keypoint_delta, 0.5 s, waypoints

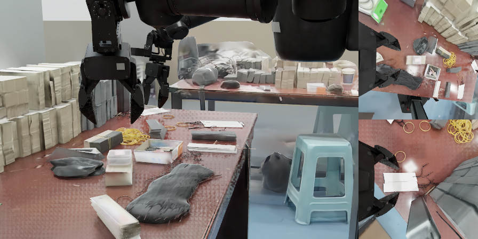R -101 332 1644, -13 99 -11, -64 0 77, 81. L -130 204 861, -2 91 41, 100 0 5, 65. Camera 354, 0 23 97, 100 0 0

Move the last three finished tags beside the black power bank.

R662490369439499491535499546 L500500500505500501496500500
